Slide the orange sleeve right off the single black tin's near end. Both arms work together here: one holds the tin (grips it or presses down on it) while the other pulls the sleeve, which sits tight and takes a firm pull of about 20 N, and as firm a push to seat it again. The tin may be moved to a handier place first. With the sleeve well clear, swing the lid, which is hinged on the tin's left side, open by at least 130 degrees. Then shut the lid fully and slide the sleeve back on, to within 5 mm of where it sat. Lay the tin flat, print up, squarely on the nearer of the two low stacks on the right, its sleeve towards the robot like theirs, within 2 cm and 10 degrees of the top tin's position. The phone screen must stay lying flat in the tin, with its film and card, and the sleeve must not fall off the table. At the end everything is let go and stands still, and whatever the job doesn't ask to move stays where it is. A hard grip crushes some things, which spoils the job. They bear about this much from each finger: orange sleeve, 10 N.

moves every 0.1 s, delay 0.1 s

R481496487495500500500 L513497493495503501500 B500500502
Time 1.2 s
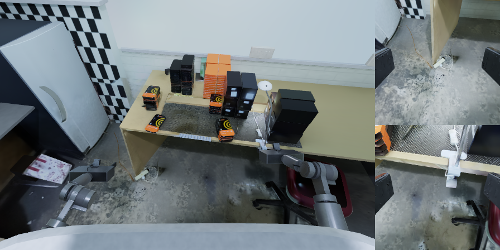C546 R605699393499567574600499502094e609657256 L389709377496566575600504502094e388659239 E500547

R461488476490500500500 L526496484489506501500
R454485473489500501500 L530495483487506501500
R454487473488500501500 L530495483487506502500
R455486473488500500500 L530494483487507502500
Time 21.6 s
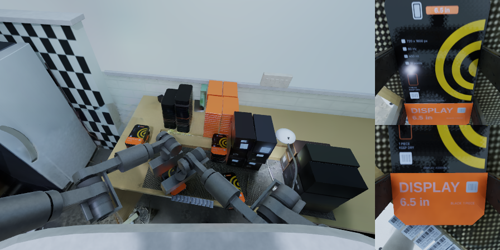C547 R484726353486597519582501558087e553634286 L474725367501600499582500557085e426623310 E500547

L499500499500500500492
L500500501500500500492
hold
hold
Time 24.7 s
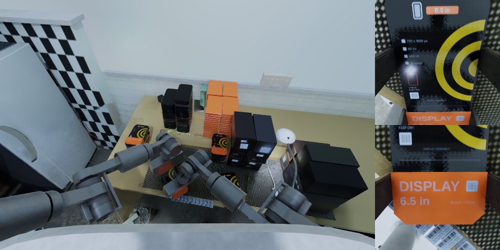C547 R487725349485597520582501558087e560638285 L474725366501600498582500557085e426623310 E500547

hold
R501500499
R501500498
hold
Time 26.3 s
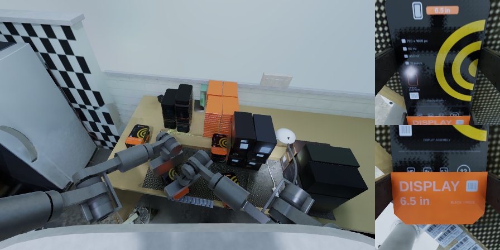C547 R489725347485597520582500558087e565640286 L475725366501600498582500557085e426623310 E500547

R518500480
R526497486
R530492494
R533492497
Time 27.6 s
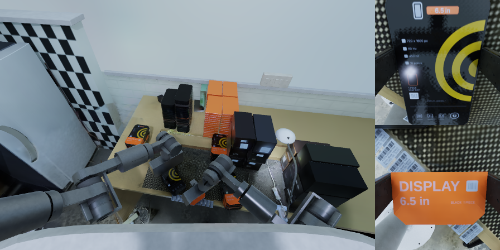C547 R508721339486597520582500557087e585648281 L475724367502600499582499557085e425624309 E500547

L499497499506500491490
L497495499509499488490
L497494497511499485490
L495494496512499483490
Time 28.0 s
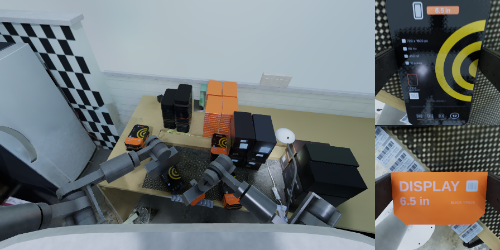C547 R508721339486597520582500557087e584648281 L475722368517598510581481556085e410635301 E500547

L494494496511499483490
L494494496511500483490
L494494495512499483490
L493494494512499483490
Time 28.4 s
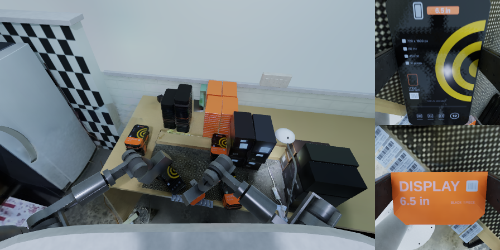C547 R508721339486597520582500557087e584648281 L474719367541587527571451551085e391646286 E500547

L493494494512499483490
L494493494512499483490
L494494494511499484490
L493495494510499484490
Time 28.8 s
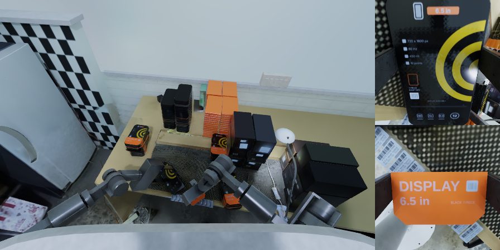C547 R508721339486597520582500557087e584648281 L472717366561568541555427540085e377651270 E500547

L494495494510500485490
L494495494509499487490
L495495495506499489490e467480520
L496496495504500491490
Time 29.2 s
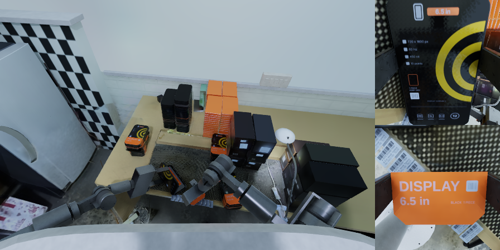C547 R508721339486597520582500557087e584648281 L470715364572547551537412528085e365648268 E500547

L498496497503500495490
L498494501
L502497496
L503497496
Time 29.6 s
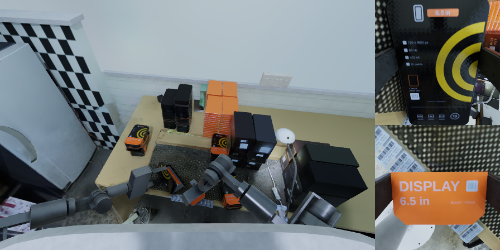C547 R508721339486597520582500557087e584648281 L468715365574541553533409525085e358640279 E500547

L502497495
L502497496
L501499498
L501499498
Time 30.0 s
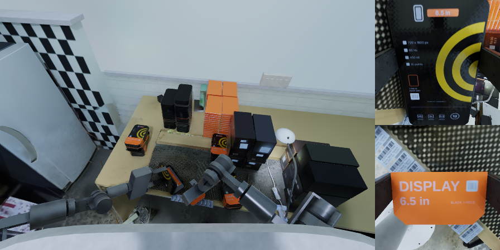C547 R508721339486597520582500557087e584648281 L468715364575541553532409525085e358640278 E500547

hold
hold
hold
hold
L500499500500500500514
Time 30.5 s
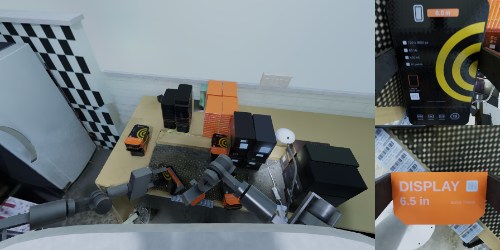C547 R508721339486597520582500557087e584648281 L468715363575541552532409525085e357640278 E500547

L501497501500500500511
L498495499
L496494496
L497497497
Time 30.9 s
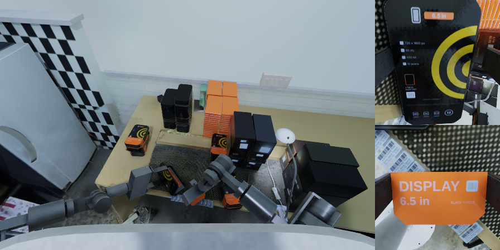C547 R508721339486597520582500557087e584648281 L468713363575541552532409525095e357641276 E500547

hold
hold
hold
L508493497498502505492
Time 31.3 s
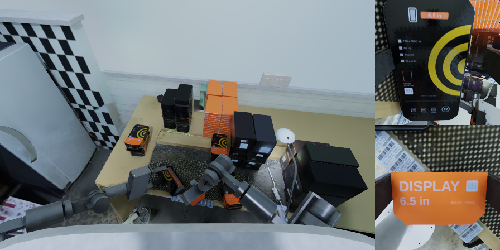C547 R508721339486597520582500557087e584648281 L468712363575541552532409526095e358643272 E500547

L498495496496501508492
L490498491493500513484
L497492495490501518484e535514489
L503484502488500519484
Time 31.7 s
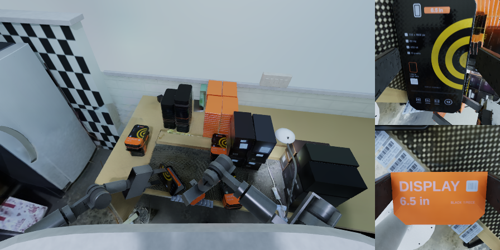C547 R508721339486597520582500557087e584648281 L467711360568557546546418533077e370652260 E500547

L505485505488501520484
L507487505488501519484
L509488508488500518484
L510490509488500518486
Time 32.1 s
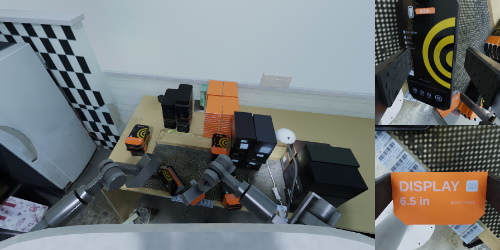C547 R508721339486597520582500557087e584648281 L469705362548581533567442547052e385651273 E500547

L509495507488501519492
L510497508488501519500
L507502506488500518500
L503507503488500519500
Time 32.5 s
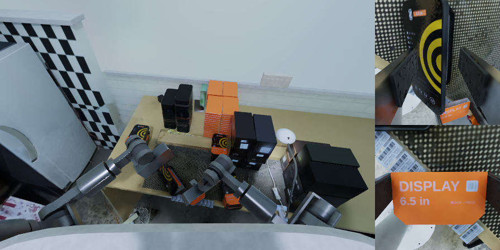C547 R508721339486597520582500557087e584648281 L472705364522596516579473555043e403641294 E500547

L503510502490500515500
L502512502492500511500
L493506495495500507500
L486497490498501503500
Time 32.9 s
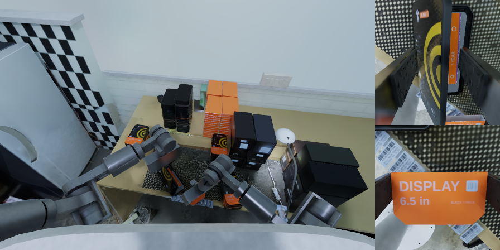C547 R508721339486597520582500557087e585648281 L472710365501600502582498557042e417630305 E500547

L484497489500500499500e475510496
L485496490502500497500e469513492
L485498491504500495500
L488500492505500493500
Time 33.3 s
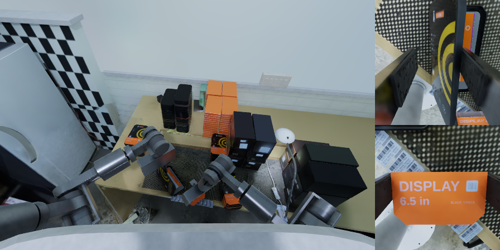C547 R508721339486597520582500557087e584648281 L466708361504600503582495556042e409634303 E500547

L492502494503500496500
L497501498
hold
hold
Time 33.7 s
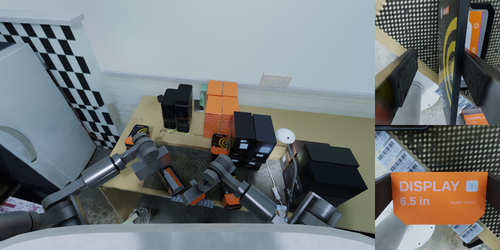C547 R508721339486597520582500557087e584648281 L463709358509599506582490556042e402639298 E500547

hold
L498502498504500494492
L495505496509500487492
L489510492510500485487
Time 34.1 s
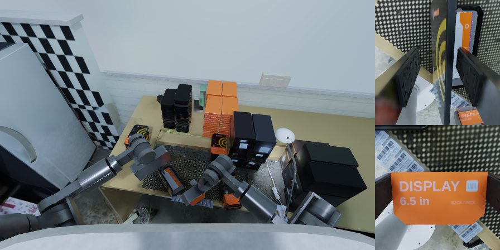C547 R508721339486597520582500557087e584648281 L464708359516598512581480555037e397641294 E500547

L486512489511500484489
L484515490511500483500
L486517490511500483500
L491513493511499484500e471510449
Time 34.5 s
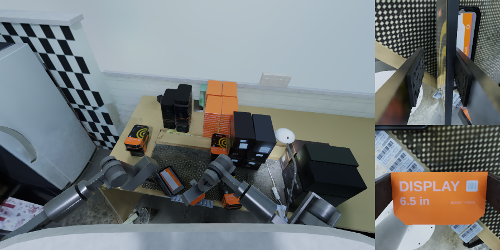C547 R508721339486597520582500557087e584648281 L458713356540588528573452549026e378650274 E500547

L493513493510499486500
L496507496505500492500
L499502498
hold
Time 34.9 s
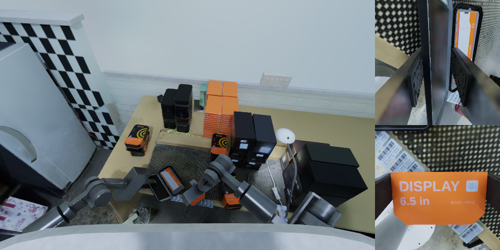C547 R508721339486597520582500557087e584648281 L455718353552577536563436544026e369652259 E500547

hold
hold
L502496502499500502500
L504492503498500504500
L508486506494500509500
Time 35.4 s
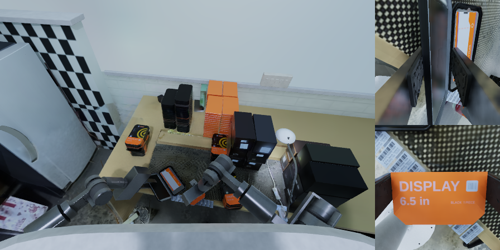C547 R508721339486597520582500557087e584648281 L456717353551578535565438544026e371652262 E500547

L512483508490500515500
L516482513488500518500
L521482517488500518500
L521488516488500518500
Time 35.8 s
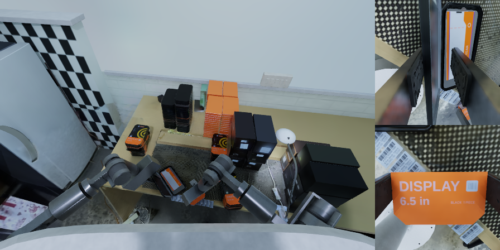C547 R508721339486597520582500557087e584648281 L461711356531592522576462553026e386648280 E500547

L522491516488501518500
L522497516489501516500
L522502515490500515500
L517506514493500511500
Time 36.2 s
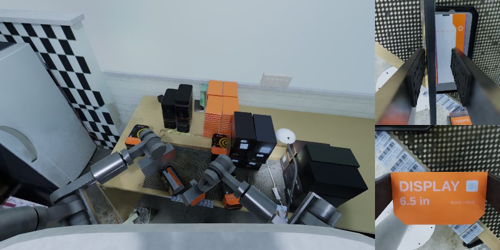C547 R508721339486597520582500557087e585648281 L469710363505600504582493557026e410634303 E500547

L519506511496500506500
L515506509498500503500
L512506507498500502500
L506502504e512484508
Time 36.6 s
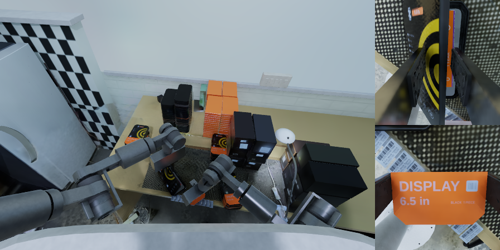C547 R508721339486597520582500557087e585648281 L475713367496600498582505557026e427621311 E500547

hold
hold
hold
hold
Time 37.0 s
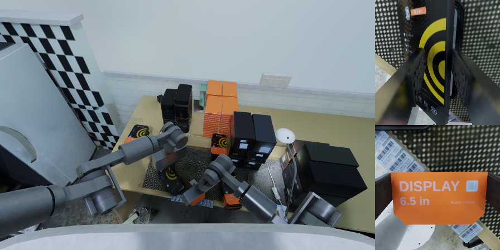C547 R508721339486597520582500557087e585648281 L477713368495600497582506557026e430618312 E500547

L499505501501500499540
L497510502501500499540
L496511502501500499540
L496511501501500499529
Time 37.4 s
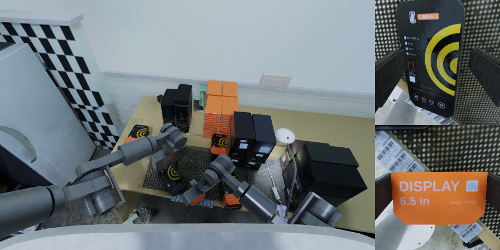C547 R508721339486597520582500557087e585648281 L476715369497600498582504557073e429618312 E500547

L495512502501500499514
L496511502501500498500
L496511501
L495512501501500499500
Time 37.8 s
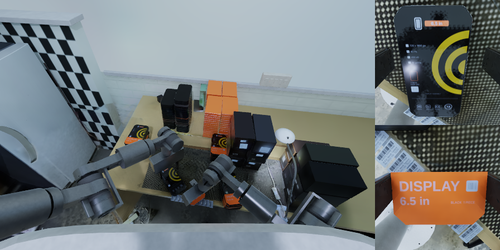C547 R508721339486597520582500557087e585648281 L474720370499600500582501557094e427620311 E500547

L498506501
L499502500
hold
hold
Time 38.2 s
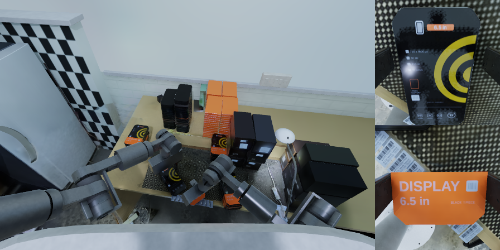C547 R508721339486597520582500557087e585648281 L473723370500600500582500557094e426622311 E500547

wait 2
L500502499
L499503499499501499500
L499506499
L499508500
L500507500
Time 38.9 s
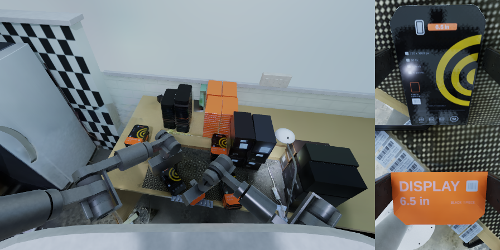C547 R508721339486597520582500557087e585648281 L473725369500600500583500556094e427622311 E500547

L500505500
L500502500
hold
hold
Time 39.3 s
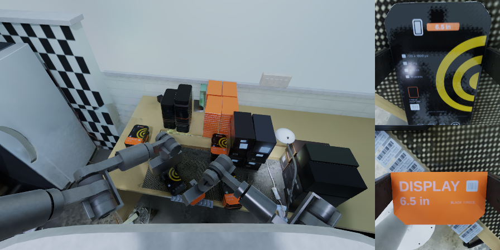C547 R508721339486597520582500557087e585648281 L473727369500600500583500556094e428621311 E500547

hold
L500500500500500500492
L500500500500500500492
L500500500500500500484
L500500500500500500484
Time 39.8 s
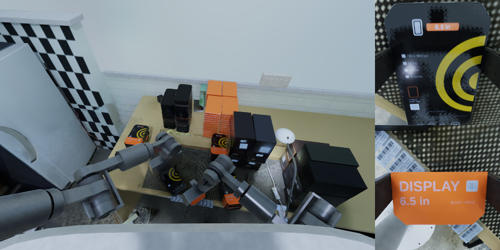C547 R508721339486597520582500557087e585648281 L473727369500600500583500556086e428621311 E500547

L500500500500500500486
L500500500500500500492
L500500500500500500492
L500500500500500500492
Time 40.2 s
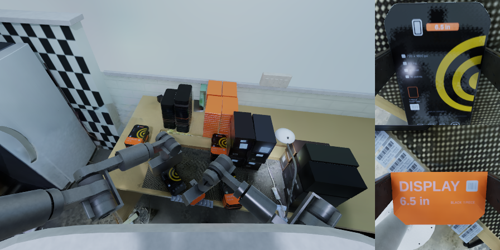C547 R508721339486597520582500557087e585649280 L473727369500600500583500556085e428621311 E500547

hold
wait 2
R491500500506503504500 L500494500
R482499500513505508500 L500488500
R480500498514504509500 L500486500
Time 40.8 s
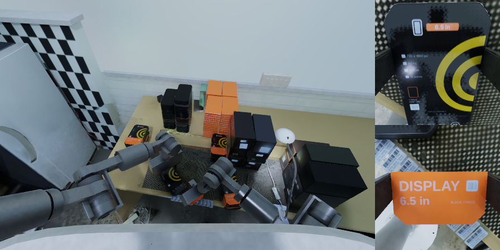C547 R505720339482595527584500555087e585650277 L473725369500600500583500556085e427621311 E500547

R482501497513505509500 L500487500
R481501498513505509500 L499487500
R481501498514505509500 L499487500
R486500502508503506500 L500493500
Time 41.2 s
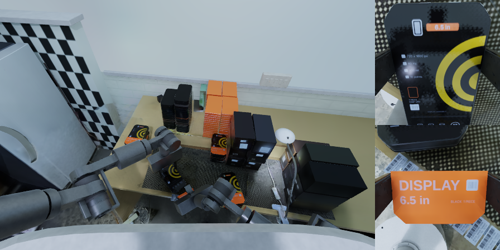C547 R497720339473584548588501548087e587655265 L473718370500600500583500556085e424622311 E500547

R491500505502500502500
R495498505
Re496501496
Re497501495
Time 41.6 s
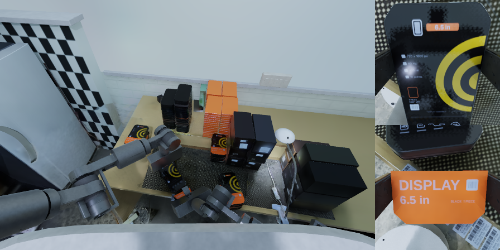C547 R493720340470580552588502547087e586656262 L473717370500600500583500556085e424622311 E500547

hold
hold
hold
R497499503502500501500
R495498507504501502500
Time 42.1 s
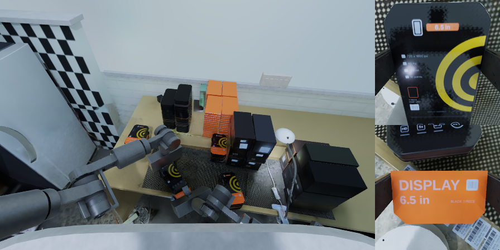C547 R493720341470580552588502547087e586656261 L473717370500600500583500556085e424622311 E500547

R495498506504501502500
R496498504504500502500
R498496501
R500494500
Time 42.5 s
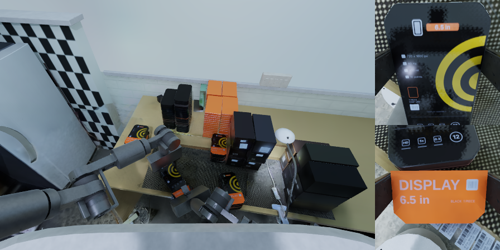C547 R491719343468576557588502547087e585656260 L472718370500600500583500556085e423622311 E500547

R501495500499500499500
R500497500497500498500
hold
hold
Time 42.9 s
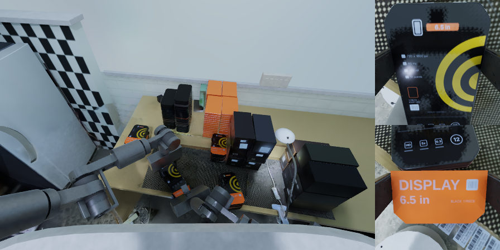C547 R492718342470578555588501547087e585656261 L473717370500600500582500557085e423622311 E500547

hold
hold
R500498500497500499500
R499497499493501497500
R499497500490501495500
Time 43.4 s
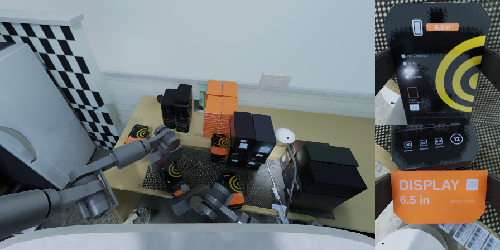C547 R492718342471580552589501546087e583655263 L473717370500600500582500557085e423622311 E500547

R499497500488500494500
R499497500489500494500
R499497501490500495500
R499497502490500495500
